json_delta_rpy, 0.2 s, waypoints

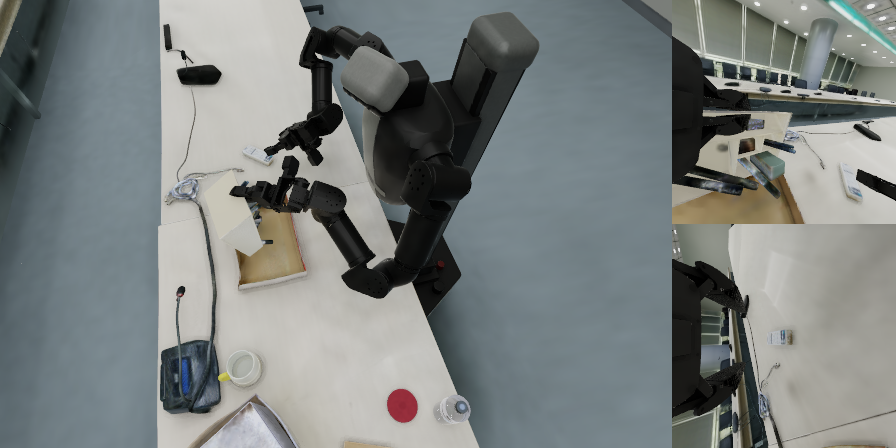R 364 -399 137, 54 -57 -62, 73 68 0, 92. L 521 -66 281, 76 -53 -38, -43 4 -90, 3. Camera 379 680 1208, -13 -51 -85, -97 26 0

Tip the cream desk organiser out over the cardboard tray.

{"right": {"position": {"x": -0.6, "y": -0.1, "z": 0.0}, "rotation": {"roll": -0.2, "pitch": -0.1, "yaw": 0.2}}, "left": {"position": {"x": -25.7, "y": -20.6, "z": -10.2}, "rotation": {"roll": 13.8, "pitch": -15.4, "yaw": -5.1}, "grip": 0.00}}
